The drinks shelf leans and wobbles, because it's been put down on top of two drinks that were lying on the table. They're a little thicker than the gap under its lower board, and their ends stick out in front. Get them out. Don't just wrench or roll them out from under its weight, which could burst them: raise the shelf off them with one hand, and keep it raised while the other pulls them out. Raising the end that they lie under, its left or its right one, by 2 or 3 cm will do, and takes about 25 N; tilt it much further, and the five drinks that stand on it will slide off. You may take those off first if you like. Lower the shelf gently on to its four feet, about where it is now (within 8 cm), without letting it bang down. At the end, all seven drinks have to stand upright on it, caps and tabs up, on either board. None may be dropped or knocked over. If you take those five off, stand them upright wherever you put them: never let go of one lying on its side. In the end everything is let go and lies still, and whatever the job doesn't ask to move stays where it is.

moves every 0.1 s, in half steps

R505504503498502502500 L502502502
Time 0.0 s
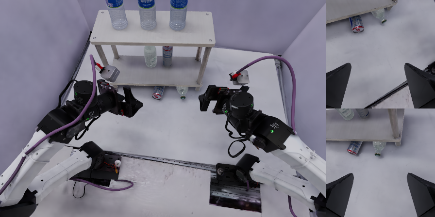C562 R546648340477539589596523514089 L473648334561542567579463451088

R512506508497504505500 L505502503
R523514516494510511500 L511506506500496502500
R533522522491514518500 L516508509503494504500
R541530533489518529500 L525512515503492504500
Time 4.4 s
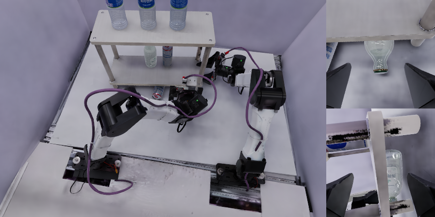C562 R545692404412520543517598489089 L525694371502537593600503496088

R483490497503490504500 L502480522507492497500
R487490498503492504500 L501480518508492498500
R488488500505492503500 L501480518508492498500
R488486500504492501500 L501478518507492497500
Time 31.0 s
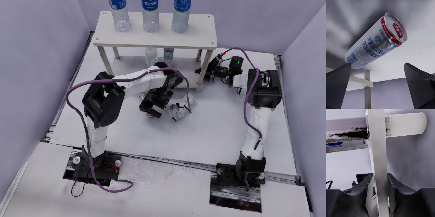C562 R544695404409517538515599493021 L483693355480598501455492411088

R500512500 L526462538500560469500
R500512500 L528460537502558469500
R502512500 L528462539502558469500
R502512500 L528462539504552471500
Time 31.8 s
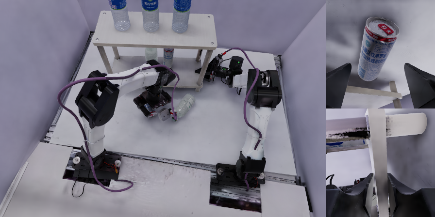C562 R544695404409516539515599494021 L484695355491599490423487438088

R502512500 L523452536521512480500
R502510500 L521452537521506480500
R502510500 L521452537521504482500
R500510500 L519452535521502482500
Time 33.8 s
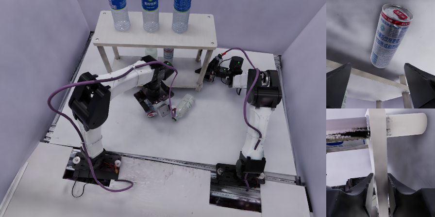C562 R544695404409516539515599494020 L487689360500600499419500441088

R500510500
R502510500
R502510500
R500510500
R500510500 L495502497500504500500
R500510500 L491504494500510500500
R502510500 L484516491500520500494
R502510500 L477526488500528500494
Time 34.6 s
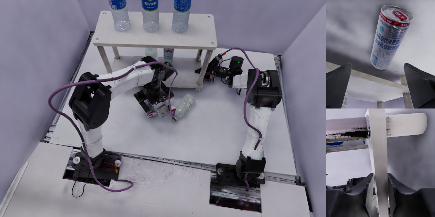C562 R544695404409516539515599494020 L487689360500600499418499442087

R500510500 L475542487500532500490
R500510500 L482540493504532497494
R500510500 L492528500505526495500
R502510500 L498524502505520495500
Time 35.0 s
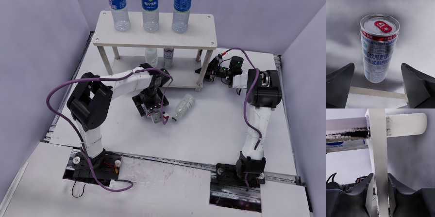C562 R544695404409516539515599494020 L483697357497600496412496452077

R502510500 L499520504505514495500
R500510500 L496524501505510495500
R500510500 L493524497504508497500
R500510500 L493522497502506498500
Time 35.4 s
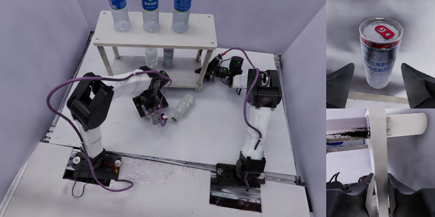C562 R544695404409516539515599494020 L484700358499600498410498456077

R502510500 L496520499502506498500
R500510500 L493522497
R500510500 L491526494
R500510500 L490522492500504500492
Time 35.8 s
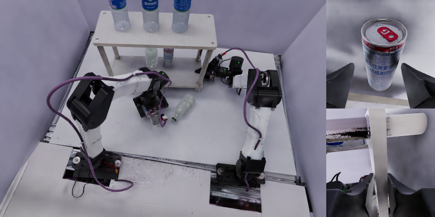C562 R544695404409516539515599494020 L484702359500600500410500456076

R502510500 L490518492498504502492
R502510500 L490516492498504502488
R502510500 L490514492498504502493
R500510500 L490516492498504502488
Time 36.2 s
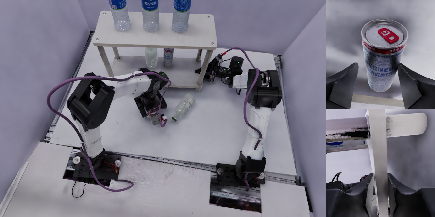C562 R544695404409516539515599494020 L484702359500600500410500456063

R500510500 L490516492498504502492
R500510500 L490514492498504502462
R500510500 L495506497498502500467
R502510500 L498502500500502500475
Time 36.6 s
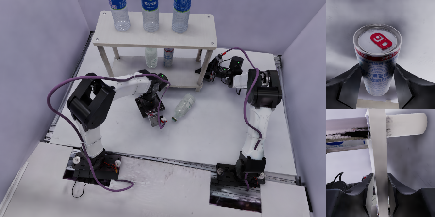C562 R544695404409516539515599494020 L483704358499600499410499457050

R502510500 L498502498500502500475
R502510500 L498502500500502500475
R500510500
R500510500 L497502496
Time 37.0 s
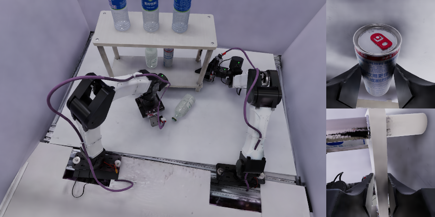C562 R544695404409516539515599494020 L483704358499600499409499458050

R500510500 L497502496
R500510500 L497502496
R502510500 L497502496
R502510500 L498502498
R502510500
R500510500
R500510500
R500510500
R500510500
R500510500
R502510500
R502510500496502499537
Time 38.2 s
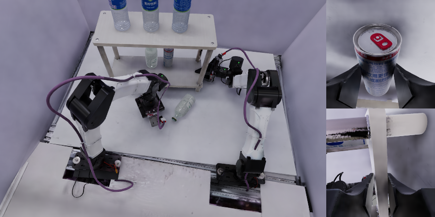C562 R544695404409516539515599494021 L483704358499600500409499459050

R502510500496502499537
R500508500496500499533
R496484501505494503500
R496482499503494504500
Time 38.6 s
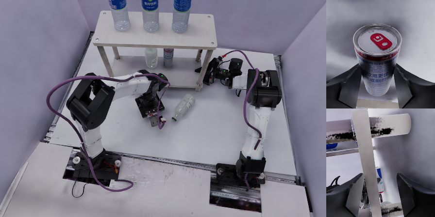C562 R545698404411520542517598491054 L483704358499600500409499459050

R498482498503494504500
R498482498501494504500
R503480495501494504500 L500494498
R511476494501494506500 L500488498
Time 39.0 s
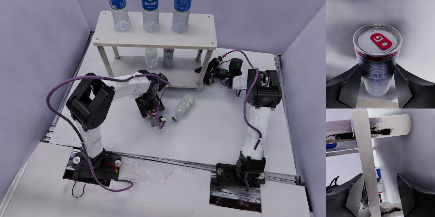C562 R545698404411520542518598491054 L483704358499600500409499459050

R528470486501492506510 L500472498500498500490
R545466481501492506510 L500458498502496498490
R565460467502494502514 L500440500505490495490
R581458456506496499508 L500424500509486492490
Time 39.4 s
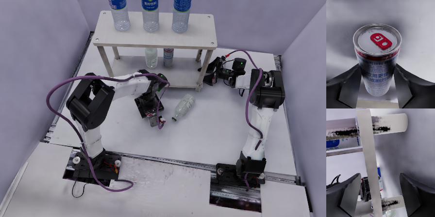C562 R550697404413521544519598491065 L482704357498600498410497457050

R578454442513498491510 L507410505517476484490
R500500500500500500507 L500500500500500500490
R500500500500500500506 L500500500500500500490
R484500523505498503500 L500512498
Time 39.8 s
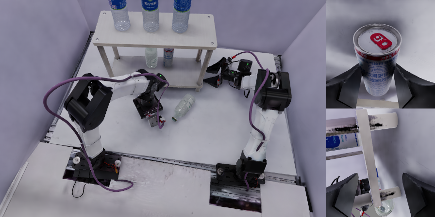C562 R555697402415525547522597488072 L480703356498600498411497454050

R475502517503494506500 L504494501
R476502511503494506500 L509482504
R475502509503492506500 L509482504
R478502500503492504500 L509484504
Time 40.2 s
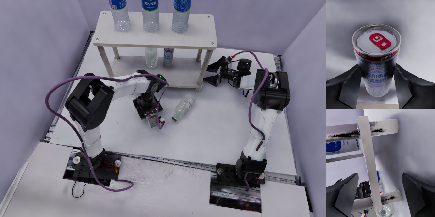C562 R554697404416524549521597488072 L480704356496600496411495454049

R477502498503490504500 L509484504
R477502498503490504500 L509484504
R477502498503490504500 L509484504
R477502498501490504500 L509484504
R477502498503490504500 L509484504
R477502498503490504500 L507486505
R477502498503490504500 L507488505
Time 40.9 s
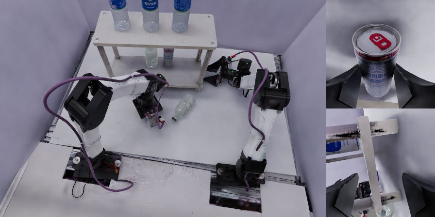C562 R554697404416524549521597488072 L480703356497600497411496454049

R477502498503490504500 L505492505
R477502498503490504500 L503496504
R477502498503490504500
R477502498503490504500
R477502498503490504500
R477502498503490504500
R477502498501490504500
R477502498503490504500
R477502498503490504500
R477502498503490504500
R477502498503490504500
R477502498503490504500
R477502498503490504500
R477502498501490504500
R481498498503490504500 L500494500
R485494495503490504500 L500486502
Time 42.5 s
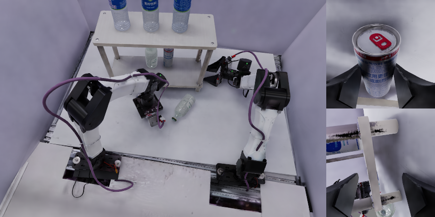C562 R554697405416524549521597488072 L480702356498600498411497454049

R492486489502490502500 L500472502
R501478484504490501500 L500460500500498498490
R513468471509492494500 L499450496500492492490
R525460459512494489500 L497446494500488488490
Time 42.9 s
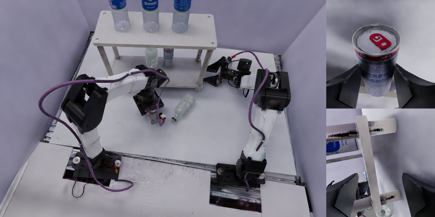C562 R555697404417526549522597487072 L481697357500600499411499454049

R531452441521494480500 L497450493498480480490
R538444436527494472500 L495456495497472474490
R538440432536492463500 L495466497496464468490
R534434434543490457500 L499472496497460464490
